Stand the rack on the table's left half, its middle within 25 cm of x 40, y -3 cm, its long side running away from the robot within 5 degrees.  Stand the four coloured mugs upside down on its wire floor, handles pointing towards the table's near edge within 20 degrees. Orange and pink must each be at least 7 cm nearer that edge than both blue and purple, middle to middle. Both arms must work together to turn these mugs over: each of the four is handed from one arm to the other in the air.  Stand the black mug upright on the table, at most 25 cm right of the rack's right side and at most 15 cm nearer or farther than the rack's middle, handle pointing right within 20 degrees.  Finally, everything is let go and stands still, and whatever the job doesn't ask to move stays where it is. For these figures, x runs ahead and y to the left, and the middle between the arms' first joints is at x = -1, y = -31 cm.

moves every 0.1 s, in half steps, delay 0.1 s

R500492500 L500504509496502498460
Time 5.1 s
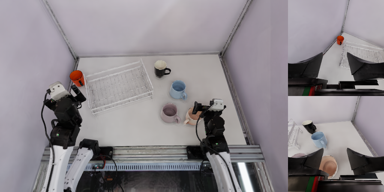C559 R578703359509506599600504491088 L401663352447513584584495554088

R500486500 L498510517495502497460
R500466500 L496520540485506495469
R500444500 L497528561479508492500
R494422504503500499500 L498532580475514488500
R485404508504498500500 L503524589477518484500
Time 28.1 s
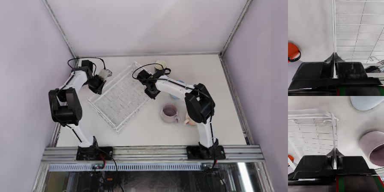C559 R504720382511590541570522433004 L423720389526593526573498431002

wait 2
R502494501 L503494499
R502488501 L503488499
R502476501 L504476497
R501462503 L502462496
R503452508500494500497 L502452483500494500499
R503444513500488500497 L501444471500486500499
R502442528501474503497 L503446445500474500499
R497444541504462504497 L503446426504460500499
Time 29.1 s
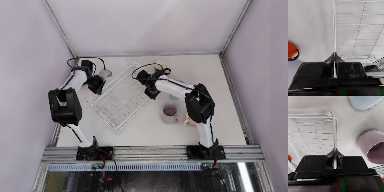C559 R505719380512591540573519434003 L423719387526594524574497433001

R495450551505452507497 L509454406504450500499
R489454559507450508498 L510462407506446501499
R489454557509460509498 L510466440508456502499
R487456563511460510498 L513470446510456503499
R481458564511458510498 L516474445511454501499
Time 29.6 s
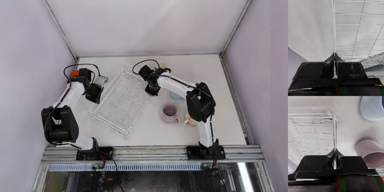C559 R504718383502593538587517454002 L424715369518595527588497453001

R480458557511464510498 L515476452509460500499
R472454560510460512498 L518474446510456503499
R470452561511458514498 L523474444510454503499
R472452556511464514498 L521480453509458500499
R467454548511464514498 L522482451507460499499
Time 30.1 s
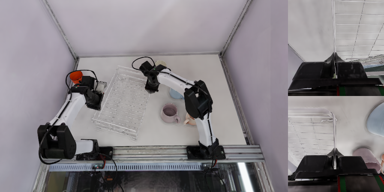C559 R502719389493593536596515478002 L428715355508594532597500477001

R464454545510466516498 L522486455507462499499
R465456548510468516498 L522488460507462499499
R467462544510472516498 L519496467506466501499
R470466539510478516499 L513500478507472499499
R473470536510482516499 L512504486507478499499
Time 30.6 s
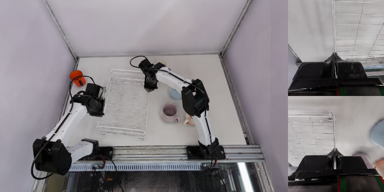C559 R500720392488593535599515492001 L431715347503594534600500492001

R472476533507486517499 L506506492506482501499
R472482533506490519499 L503506499506486501499
R473488531506494519499 L498508504506488501499
R477490529506496519499 L497508505506490501499
R478494527505496518499 L499506506504492500499
